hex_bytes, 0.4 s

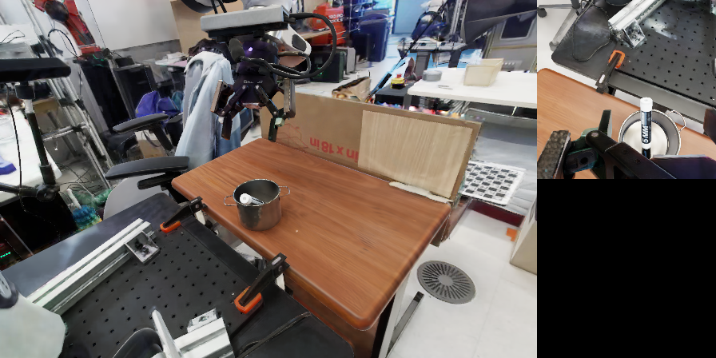R -56 191 430, -23 77 -60, -93 1 37, 87. Camera 377, -6 54 84, 99 10 0

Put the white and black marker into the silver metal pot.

7FF80680580080D804000
